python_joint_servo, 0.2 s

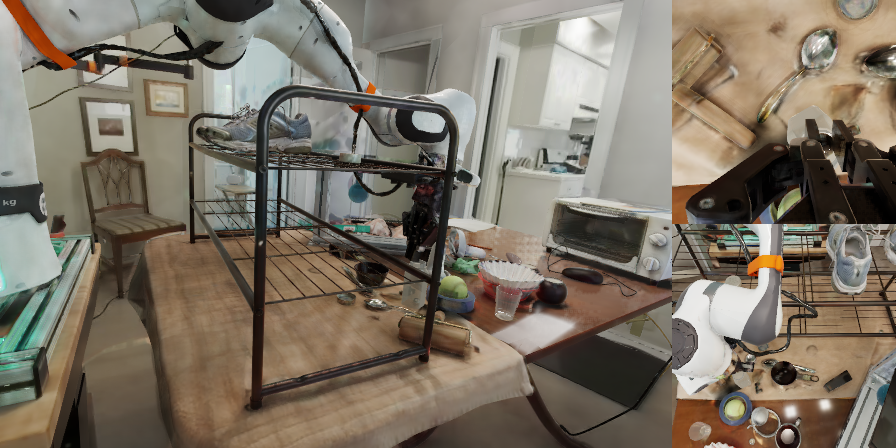R joints 8 61 -22 -65 20 110 -8, 705 -72 125, -21 0 -98, 11 99 -2, 17. Camera 201 -661 358, 45 86 -23, 89 -45 7
arm.servo_j([0.146, 1.065, -0.390, -1.127, 0.346, 1.929, -0.135])
arm.gripper.move(0.017)

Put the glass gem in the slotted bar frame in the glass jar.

arm.servo_j([0.144, 1.057, -0.388, -1.127, 0.348, 1.952, -0.162])
arm.gripper.move(0.000)
